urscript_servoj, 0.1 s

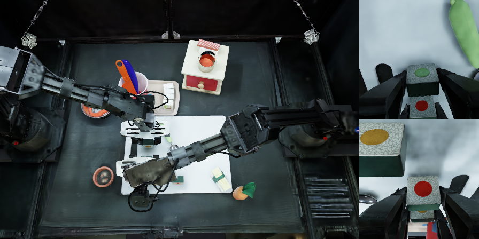R joints 18 57 -49 -21 90 -69, -97 77 28, 39 -2 -92, 2 100 -2, 37. L joints -3 19 16 0 52 -93, -33 75 25, 0 -1 -100, -1 -100 1, 37. Camera -309 -28 843, 40 -1 -91, -2 -100 0
servoj([0.3145, 0.9989, -0.8536, -0.3683, 1.5700, -1.1972]) # right
rq_move(98) # right
servoj([-0.0489, 0.3357, 0.2875, -0.0073, 0.9143, -1.6258]) # left
rq_move(100) # left

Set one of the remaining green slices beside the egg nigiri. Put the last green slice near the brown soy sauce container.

servoj([0.3396, 0.9886, -0.8658, -0.3619, 1.5961, -1.1773]) # right
rq_move(255) # right
servoj([-0.0530, 0.3342, 0.2910, -0.0091, 0.9122, -1.6274]) # left
rq_move(255) # left
